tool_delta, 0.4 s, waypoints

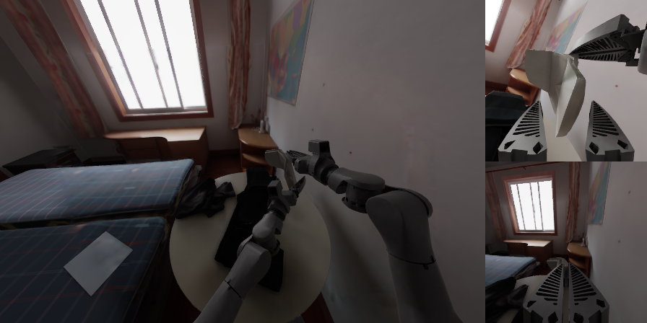R 215 316 561, -22 21 95, 97 0 22, 9. L 229 444 521, 50 3 87, 79 -42 -44, 119. Base. Camera 668, -1 54 84, 100 2 0

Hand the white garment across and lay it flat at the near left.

R500500500500500500491 L500500500500500500440 B500500500
